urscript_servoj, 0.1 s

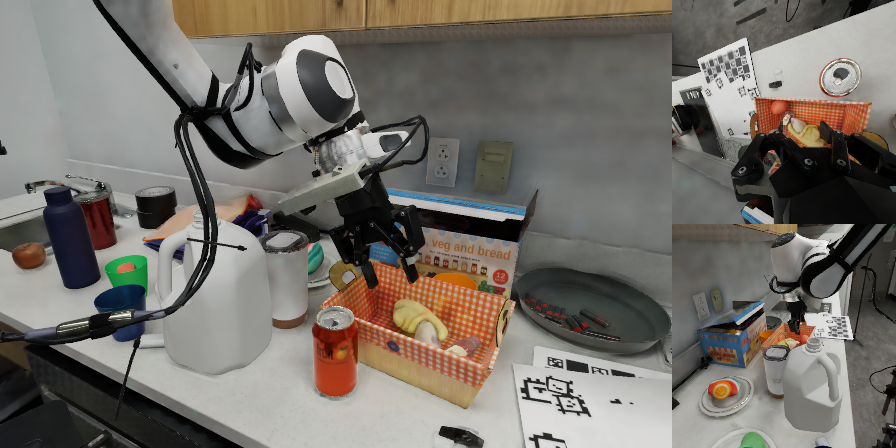R joints 13 14 -10 -122 -32 135 18, 581 -47 157, 8 -42 -91, -17 89 -42, 67. Camera 178 -348 448, 64 67 -38, 72 -70 -1
servoj([0.2269, 0.2454, -0.1801, -2.1308, -0.5600, 2.3503, 0.3069])
rq_move(62)

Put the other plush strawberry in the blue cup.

servoj([0.2162, 0.3856, -0.1853, -1.9795, -0.5649, 2.2437, 0.2131])
